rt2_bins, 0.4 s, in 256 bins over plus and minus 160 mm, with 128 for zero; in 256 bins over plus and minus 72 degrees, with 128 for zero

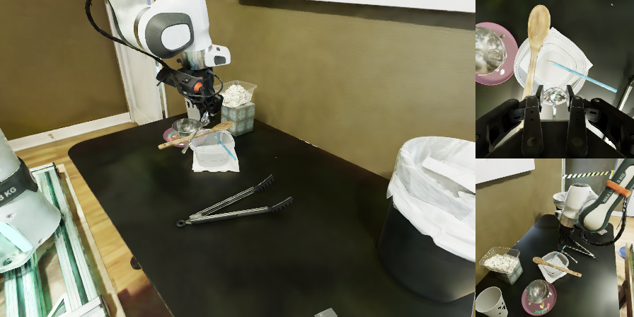R 507 91 194, 22 9 -97, 19 -98 -4, 37. Camera 120 -488 500, 56 61 -56, 76 -65 6

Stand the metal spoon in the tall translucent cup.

0 170 199 171 133 102 136 254
